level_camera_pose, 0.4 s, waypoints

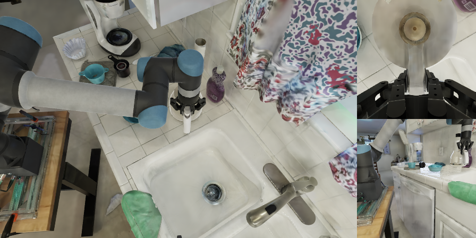R 38 787 449, 0 100 0, 100 0 1, 27. Camera 948, 0 88 47, 100 -1 0
R510697362500600500600500501027

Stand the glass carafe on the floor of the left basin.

R509697321500600500600500501000
